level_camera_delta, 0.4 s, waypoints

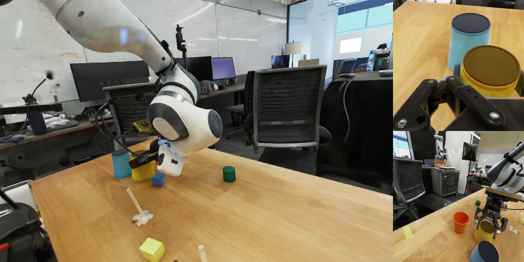R -224 271 617, -76 43 49, 55 0 84, 65. Camera 331, -3 29 96, 99 10 0

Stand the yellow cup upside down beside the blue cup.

R500499500500501501460
